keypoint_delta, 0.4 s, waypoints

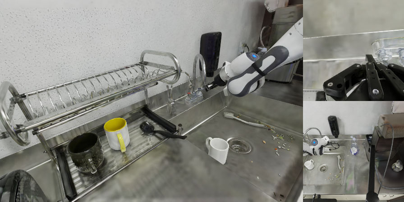R 326 420 894, -34 71 62, -88 0 -47, 0. Camera 474, -5 46 89, 99 10 0

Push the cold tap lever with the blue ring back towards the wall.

R492500520505500503497500498
